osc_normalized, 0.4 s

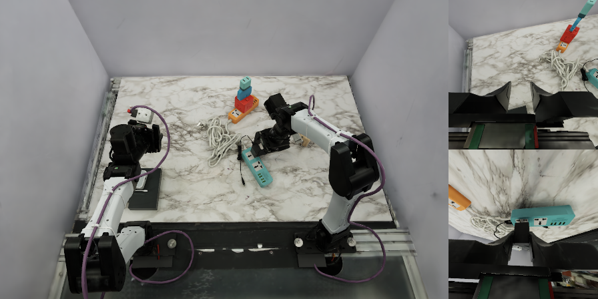R 322 -96 93, 9 20 -98, -94 -32 -15, 37. L 339 276 183, 91 -22 -34, -24 -97 0, 45. Camera -168 41 960, 49 -1 -87, -1 -100 0

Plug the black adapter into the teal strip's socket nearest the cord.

[-0.001, -0.001, -0.003, 0.000, 0.000, 0.000, 1.00, 0.000, 0.000, 0.000, 0.000, 0.000, 0.000, -0.01]
